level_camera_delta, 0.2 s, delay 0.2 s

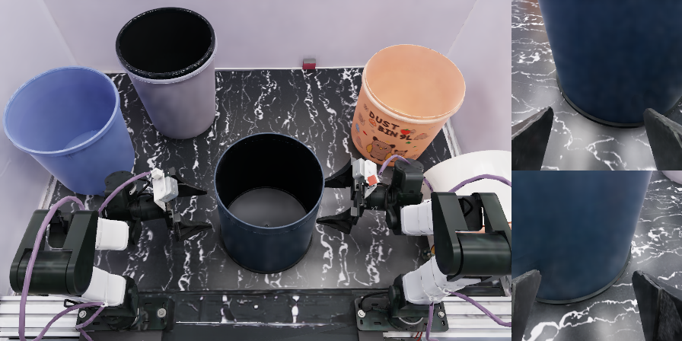R 156 853 422, -99 6 12, 12 -2 99, 88. L -125 859 407, 98 8 19, 20 -4 -98, 87. Camera 958, 0 86 51, 100 0 0

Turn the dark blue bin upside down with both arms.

R500503494497499500500 L502497500502502499500
